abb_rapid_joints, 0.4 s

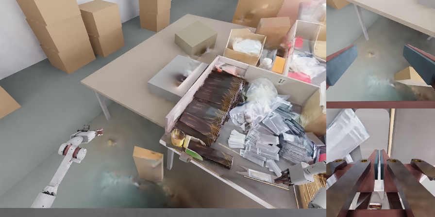R joints 109 -77 -33 -65 -1 92 51, 389 -653 27, 6 16 -98, -95 32 -1, 3. L joints -81 -88 101 -103 14 46 -19, 648 411 159, 75 3 -66, 3 -100 0, 78. Torso joints 644. Base. Camera 115 -2 955, 66 0 -75, 0 -100 0
T_ROB_R: MoveAbsJ [108.7,-77.0,-32.5,-64.8,-1.0,91.6,50.9], vmax, fine, tool0;
T_ROB_R: g_MoveTo 2.9;
T_ROB_L: MoveAbsJ [-80.6,-87.9,101.2,-103.0,13.9,46.2,-18.5], vmax, fine, tool0;
T_ROB_L: g_MoveTo 78.2;
Set_torso [644.0];
Set_base [0.0,0.0,0.0];

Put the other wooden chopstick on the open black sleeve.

T_ROB_R: MoveAbsJ [108.4,-77.4,-32.1,-64.1,-1.0,90.3,50.9], vmax, fine, tool0;
T_ROB_R: g_MoveTo 3.6;
